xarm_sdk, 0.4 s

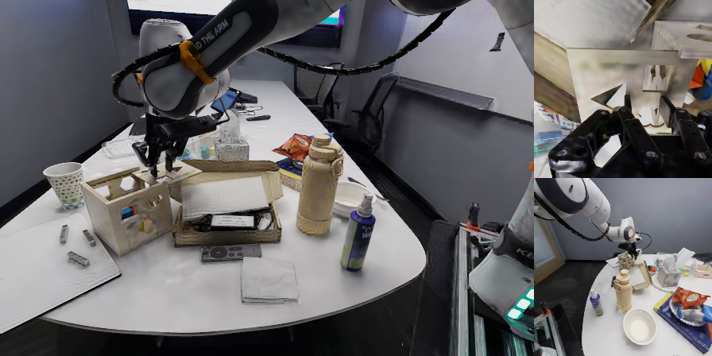R 767 192 144, 27 -2 -96, 6 100 -1, 36. Camera 195 554 443, 50 -74 -45, -82 -57 5
arm.set_servo_cartesian([766.6, 192.5, 143.7, -179.7, 15.6, 176.5])
arm.set_gripper_position(357)

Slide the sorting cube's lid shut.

arm.set_servo_cartesian([772.6, 227.4, 121.8, -179.6, 15.7, 176.5])
arm.set_gripper_position(354)
